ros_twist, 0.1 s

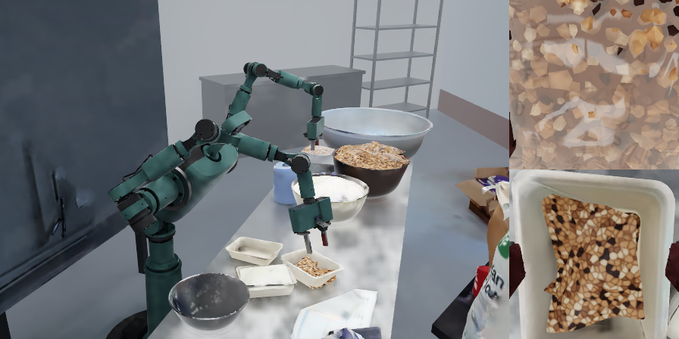R 752 -146 125, 26 -13 -96, -46 -89 0, 65. L 521 628 197, 0 -1 -100, -1 100 -1, 60. Base. Camera 1083 -1464 876, -36 87 -34, 92 38 0

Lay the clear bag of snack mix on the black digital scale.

right_twist: {linear: {x: 0.000, y: 0.000, z: 0.000}, angular: {x: 0.00, y: 0.00, z: 0.00}}
right_gripper: {position: 0.064}
left_twist: {linear: {x: -0.012, y: 0.233, z: -0.120}, angular: {x: 0.00, y: -0.01, z: -0.03}}
left_gripper: {position: 0.019}
cmd_vel: {linear: {x: 0.000, y: 0.000}, angular: {z: 0.00}}
